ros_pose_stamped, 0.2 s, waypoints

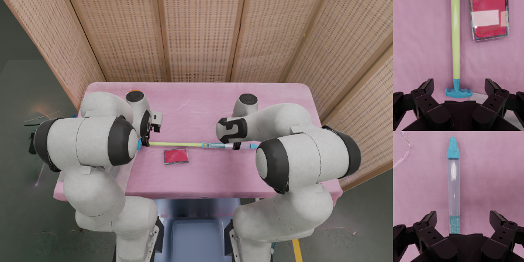R 416 -179 109, -1 1 -100, -100 -1 1, 85. L 423 251 92, 0 -1 -100, -100 0 0, 85. Camera -147 2 1131, 51 1 -86, 4 -100 2
right_pose: {position: {x: 0.4157, y: -0.1792, z: 0.1092}, orientation: {x: 0.711, y: -0.704, z: -0.006, w: 0.000}}
right_gripper: {position: 0.0849}
left_pose: {position: {x: 0.4226, y: 0.2514, z: 0.0915}, orientation: {x: 0.706, y: -0.708, z: 0.003, w: 0.002}}
left_gripper: {position: 0.0849}

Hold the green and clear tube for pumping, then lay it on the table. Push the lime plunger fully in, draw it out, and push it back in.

right_pose: {position: {x: 0.4260, y: -0.1720, z: 0.0923}, orientation: {x: 0.706, y: -0.708, z: -0.014, w: 0.010}}
left_pose: {position: {x: 0.4281, y: 0.2567, z: 0.0810}, orientation: {x: 0.708, y: -0.706, z: -0.002, w: 0.000}}
